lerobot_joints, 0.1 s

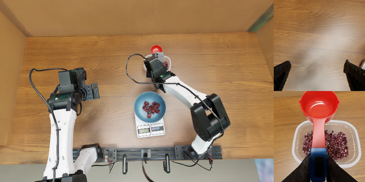R joints 30 108 71 -16 23 28, 452 -70 113, 70 -6 -71, -9 -100 0, 20. L joints 6 68 63 -56 3 0, 289 273 207, 48 1 -88, 9 -100 3, 90. Camera 29 36 903, 34 0 -94, -3 -100 -1
{"right_j1.pos": 30.1, "right_j2.pos": 107.9, "right_j3.pos": 71.4, "right_j4.pos": -16.5, "right_j5.pos": 23.4, "right_j6.pos": 28.3, "right_grip.pos": 22, "left_j1.pos": 6.4, "left_j2.pos": 68.3, "left_j3.pos": 63.4, "left_j4.pos": -56.5, "left_j5.pos": 2.5, "left_j6.pos": -0.5, "left_grip.pos": 99}

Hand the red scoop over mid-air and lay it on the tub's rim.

{"right_j1.pos": 29.6, "right_j2.pos": 108.2, "right_j3.pos": 70.9, "right_j4.pos": -16.4, "right_j5.pos": 24.0, "right_j6.pos": 28.5, "right_grip.pos": 15, "left_j1.pos": 6.7, "left_j2.pos": 69.3, "left_j3.pos": 63.3, "left_j4.pos": -56.6, "left_j5.pos": 0.8, "left_j6.pos": 0.7, "left_grip.pos": 99}
